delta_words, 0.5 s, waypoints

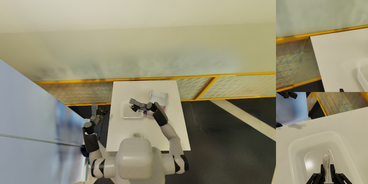R -69 1076 431, -66 70 27, 33 -5 94, 11. L -346 1074 411, 18 56 81, 98 -2 -21, 70. Camera 1227, -1 87 49, 100 1 0

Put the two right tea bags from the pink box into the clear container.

R left 22 down 3 away 3 tipnear 2 ccw 1 tipleft 3 close 11
